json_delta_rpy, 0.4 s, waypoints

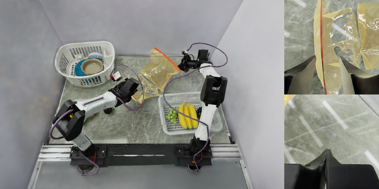R 571 -268 108, 52 74 -43, 81 -58 -1, 0. L 354 72 141, 80 7 -60, 41 -79 45, 46. Camera -174 12 962, 51 -2 -86, -1 -100 1

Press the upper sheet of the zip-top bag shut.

{"right": {"position": {"x": -0.1, "y": 0.0, "z": 0.1}}, "left": {"position": {"x": 4.7, "y": -1.4, "z": -15.4}, "rotation": {"roll": -0.8, "pitch": 1.3, "yaw": -1.5}, "grip": 0.52}}
